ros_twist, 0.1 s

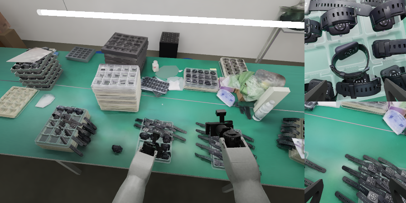R 589 -291 267, 77 -7 -63, 1 -99 12, 90. L 518 50 75, 41 -15 -90, -34 -94 1, 77. Base. Camera 158 59 1001, 63 0 -78, 0 -100 0

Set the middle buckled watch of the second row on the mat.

right_twist: {linear: {x: 0.000, y: 0.000, z: 0.000}, angular: {x: 0.00, y: 0.00, z: 0.00}}
right_gripper: {position: 0.089}
left_twist: {linear: {x: 0.008, y: 0.005, z: 0.004}, angular: {x: 0.00, y: -0.03, z: 0.02}}
left_gripper: {position: 0.078}
cmd_vel: {linear: {x: 0.000, y: 0.000}, angular: {z: 0.00}}
